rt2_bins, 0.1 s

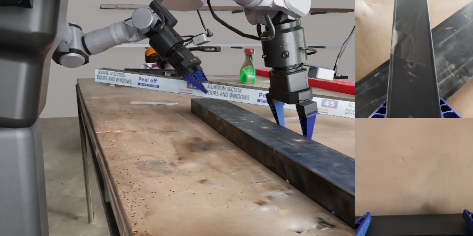R 560 -111 34, 26 0 -96, 0 -100 0, 103. L 468 239 93, 59 -45 -67, -60 -80 0, 46. Camera 114 -859 249, 23 95 -21, 97 -23 0

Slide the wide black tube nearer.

0 118 128 128 128 128 128 0 128 128 128 128 128 128 253
